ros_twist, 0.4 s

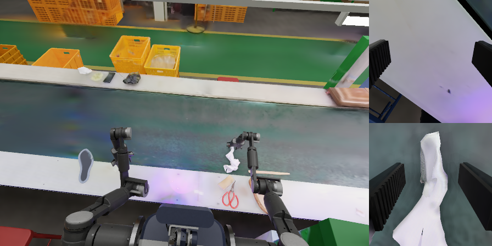R 763 -344 31, 33 0 -94, -10 -99 -3, 53. L 458 424 179, -3 4 -100, 67 -74 -5, 75. Camera -84 0 1301, 64 4 -77, 9 -100 2

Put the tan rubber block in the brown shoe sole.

right_twist: {linear: {x: 0.000, y: 0.000, z: 0.000}, angular: {x: 0.00, y: 0.00, z: 0.00}}
right_gripper: {position: 0.066}
left_twist: {linear: {x: 0.000, y: 0.000, z: 0.000}, angular: {x: 0.00, y: 0.00, z: 0.00}}
left_gripper: {position: 0.075}
